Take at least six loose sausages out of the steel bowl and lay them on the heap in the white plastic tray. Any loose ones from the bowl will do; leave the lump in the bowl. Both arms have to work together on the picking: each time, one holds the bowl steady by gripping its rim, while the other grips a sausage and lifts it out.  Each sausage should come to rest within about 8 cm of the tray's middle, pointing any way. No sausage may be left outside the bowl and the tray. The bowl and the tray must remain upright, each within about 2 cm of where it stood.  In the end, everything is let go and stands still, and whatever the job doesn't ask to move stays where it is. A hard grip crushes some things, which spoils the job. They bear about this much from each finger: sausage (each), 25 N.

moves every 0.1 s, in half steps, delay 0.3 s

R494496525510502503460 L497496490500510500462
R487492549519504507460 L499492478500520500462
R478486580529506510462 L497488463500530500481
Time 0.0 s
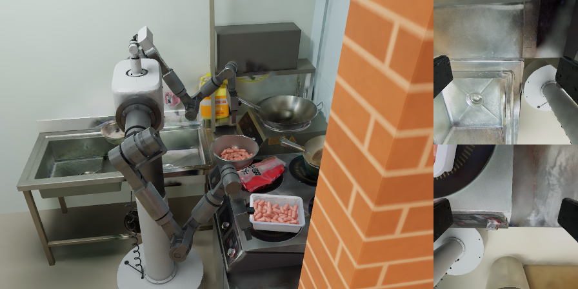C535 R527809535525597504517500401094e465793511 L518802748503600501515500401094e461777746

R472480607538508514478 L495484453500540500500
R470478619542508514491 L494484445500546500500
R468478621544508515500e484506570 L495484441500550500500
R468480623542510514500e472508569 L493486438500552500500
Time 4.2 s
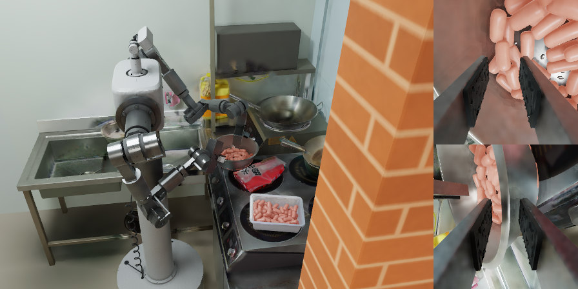C535 R504813664542562567468579448021e423798558 L524818701495595532479531407026e474769724

R500500500500500500494e518506485
R500502500500500500495
R500500500500500500495
R500500500500500500495
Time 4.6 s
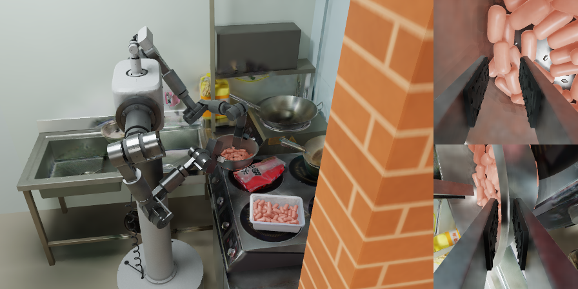C535 R504813664541562567467579448011e424798557 L524820702495595532479530407026e473770725

R498500500500500500495
R500500500500500500495
R500500500500500500495
R500500500500500500506
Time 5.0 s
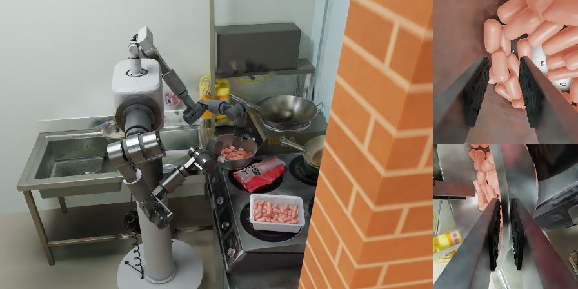C535 R504813664542562567467579448008e425798557 L524820702495595532479530407026e473770725

hold
L493514509501496496500
L487526518501492494500
L487532520500494498500
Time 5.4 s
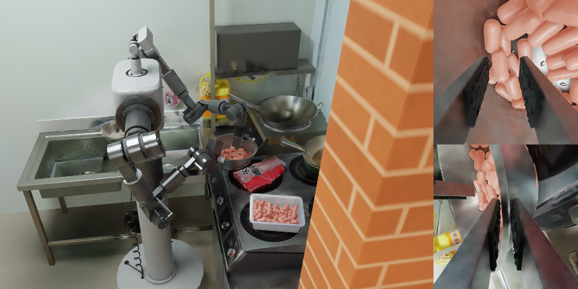C535 R504813664542562567467579448008e425798557 L524820702495595532479530407026e473771725

L489530519500494498500
L492524515
L495520509
L499518506
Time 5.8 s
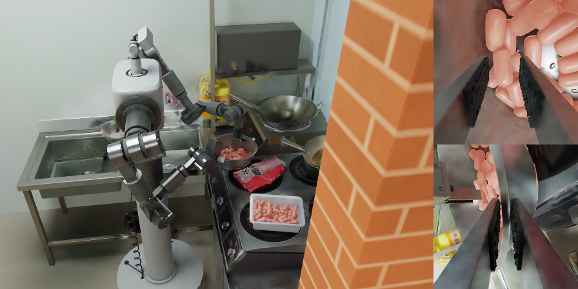C535 R504813664542562567467579448008e425798557 L522825705497595532484531406026e470774728

L499518506
L499512504500500500495
L500504502500500500495
L500500500500500500493
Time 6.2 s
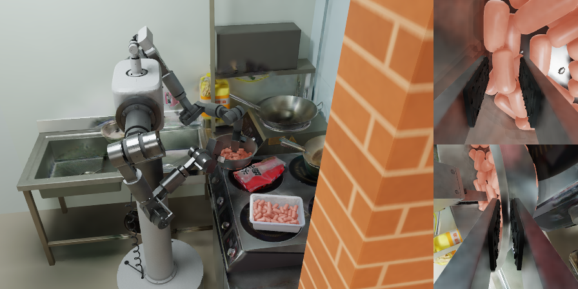C535 R504813664542562567467579448008e425798557 L521829707497595532486531406026e468776729

L500500502500500500493
L500500500500500500493
L500500500500500500493
L500500500500500500495
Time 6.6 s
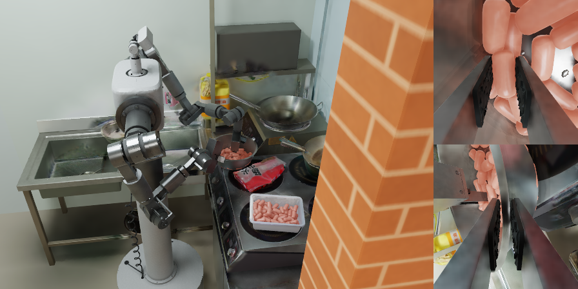C535 R504813664542562567467579448008e425798557 L521830708497595532486531406017e467776730

hold
hold
hold
L501478494498502500500
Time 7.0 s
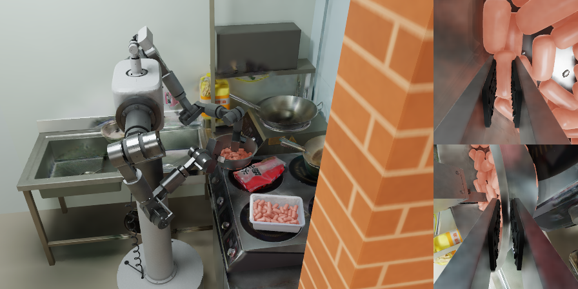C535 R504813664542562567467579448008e425798557 L521830708497595532486531406010e467776730

L500456486498504500500
L502446488492526503500
L503444492487544506500
L502446498485554508500
L500448498481560507500
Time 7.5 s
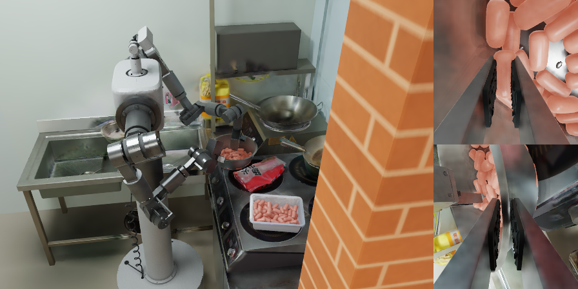C535 R504813664542562567467579448008e425798557 L521825706498595530480529407010e468775730

L500446502481562507500e509482546
L502446502481562507500e512476542
L502448498481558507500
L500452500483556508500
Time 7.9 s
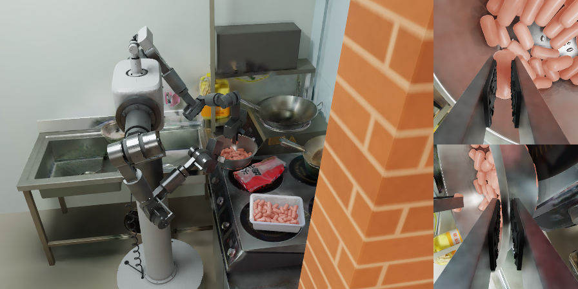C535 R504813664542562567467579448008e425798557 L521814705502598518441516421010e471770739

L500464500487542506500
L502472502491528505500
L500486500495514503500
hold
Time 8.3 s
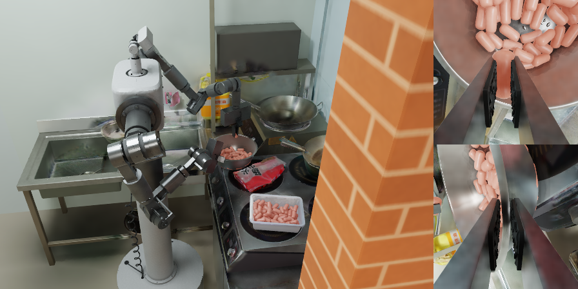C535 R504813664542562567467579448008e425798557 L521803705501600503412502452009e474765747

hold
hold
L510496475491500495500
L519492450483500491500
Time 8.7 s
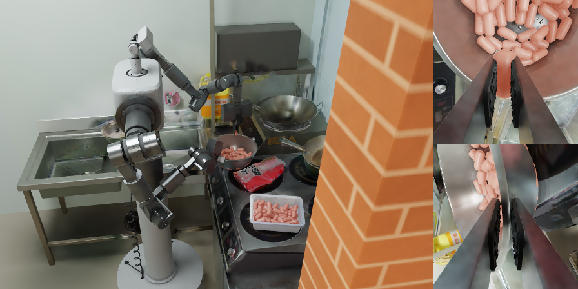C535 R504813664542562567467579448008e425798557 L521800705499600500408500461009e476762749

L530488420475500490500
L540486395468500487500
L541488385466500485500
L541490383468500485500
L542496379470500487500
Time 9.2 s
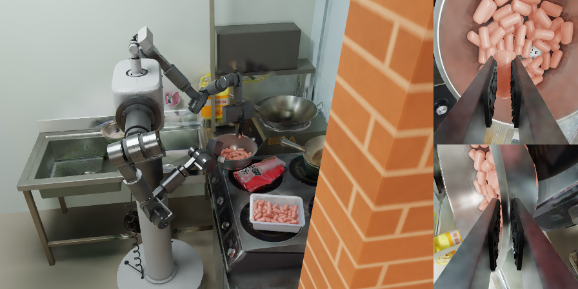C535 R504813664542562567467579448008e425798557 L526798692506599485408500460009e475764746

L540500381471500488500
L540502381473500488500
L538506380475500490500
L538510378477500491500
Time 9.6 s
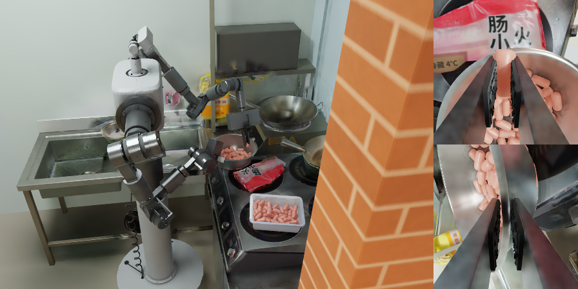C535 R504813664542562567467579448008e425798557 L536797666516591462408500460009e474769736

L538512378477500491500
L536512382479500491500e500500458
L536512380479500491500e506494462
L538512380479500491500
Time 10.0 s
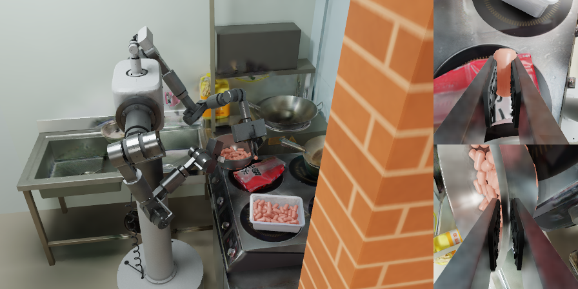C535 R504813664542562567467579448008e425798557 L544798641523581446408500460009e472772723

L538512380479500491500
L536514378479500491500e509482451
L538512380477500491500e519472456
L535524400483500491500
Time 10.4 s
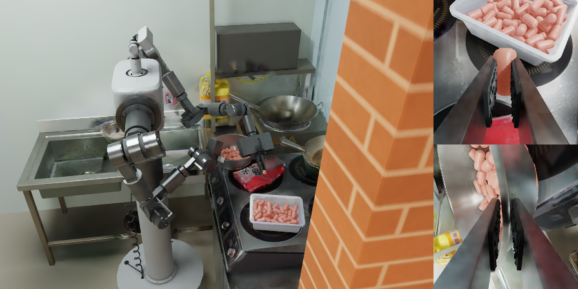C535 R504813664542562567467579448008e425798557 L553801615529570434408500460009e472771713

L529534411487500494500
L522548432490500497500e522460459
L517554450492500499500e541440482
L514544476
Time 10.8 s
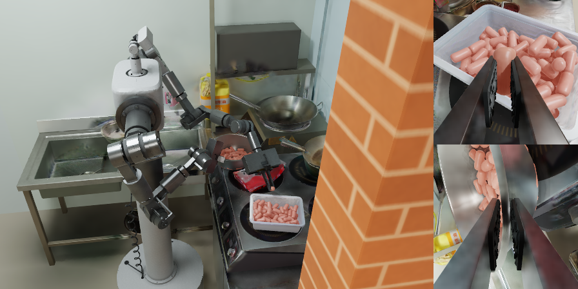C535 R504813664542562567467579448008e425798557 L560807592533558426408500460009e474766702

L509528491
L503514496500500500522
L502502500500500500522
L500498500500500500507
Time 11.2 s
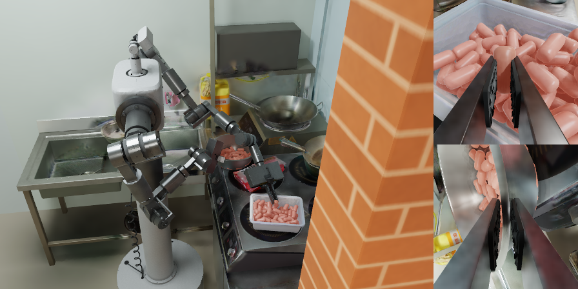C535 R504813664542562567467579448008e425798557 L563818583533555423408499460009e479757696

hold
hold
hold
hold
